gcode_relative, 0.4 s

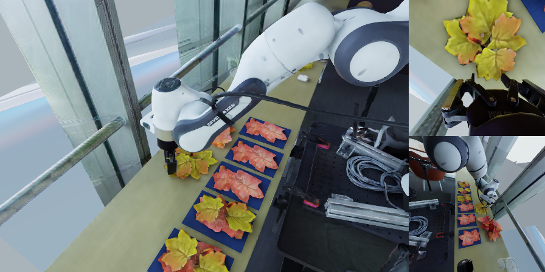R 735 209 20, 11 0 -99, -69 72 -7, 77. Camera 345 637 682, 37 -64 -68, -87 -50 0

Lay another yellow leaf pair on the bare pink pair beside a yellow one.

G91 G1 X0.0 Y-0.3 Z-0.7 A0.0 B-0.1 C0.3 S76.9
